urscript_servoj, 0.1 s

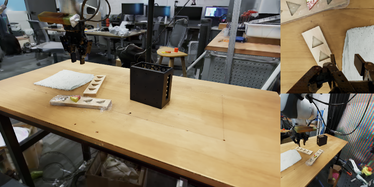R joints 13 13 2 -115 2 129 11, 572 162 129, -1 3 -100, -5 100 3, 39. Camera 54 -367 323, 81 39 -43, 44 -90 2
servoj([0.2331, 0.2257, 0.0328, -2.0125, 0.0280, 2.2527, 0.1865])
rq_move(141)

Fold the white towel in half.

servoj([0.2669, 0.3347, 0.0282, -1.9351, -0.0170, 2.2833, 0.2626])
rq_move(139)
